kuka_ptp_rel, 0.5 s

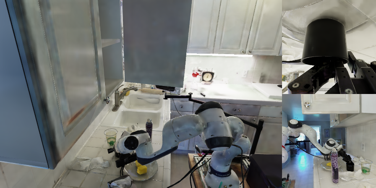R joints -112 -42 109 -122 -18 159 85, 666 -79 56, 38 -66 -65, 86 51 -1, 9. Camera 473 861 820, 2 -93 -37, -100 -2 0

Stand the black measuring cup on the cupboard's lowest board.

PTP_REL {A1 0.40, A2 0.36, A3 -0.54, A4 0.07, A5 0.14, A6 -0.45, A7 -0.47}
GRIP(0.2)
